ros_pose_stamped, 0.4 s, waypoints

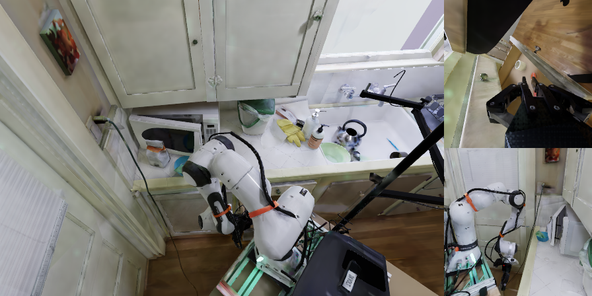R 149 -153 -202, -52 -73 -44, -14 58 -80, 20. Camera -25 336 1051, 41 -47 -78, -75 -66 0
pose: {position: {x: 0.1487, y: -0.1534, z: -0.2022}, orientation: {x: -0.065, y: -0.845, z: 0.454, w: 0.274}}
gripper: {position: 0.0196}

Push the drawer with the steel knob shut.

pose: {position: {x: 0.1288, y: -0.0838, z: -0.2009}, orientation: {x: -0.043, y: -0.807, z: 0.504, w: 0.306}}
gripper: {position: 0.0001}
